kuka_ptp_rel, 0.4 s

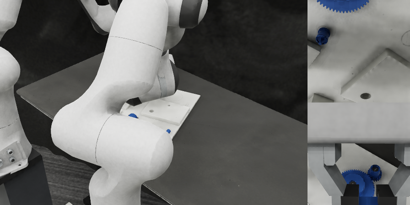R joints 16 37 12 -126 -36 202 52, 504 130 114, 38 53 -76, 81 -58 0, 37. L joints -1 30 0 -113 -35 113 12, 519 149 118, -38 -53 -76, 81 -58 0, 11. Camera -382 -705 840, 62 55 -57, 66 -75 0

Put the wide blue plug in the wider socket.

R: PTP_REL {A1 -1.94, A2 -6.54, A3 3.01, A4 -4.90, A5 2.20, A6 -9.89, A7 6.52}
R: GRIP(37.0)
L: PTP_REL {A1 -0.28, A2 -0.53, A3 0.28, A4 -0.82, A5 1.61, A6 0.27, A7 1.47}
L: GRIP(0.0)
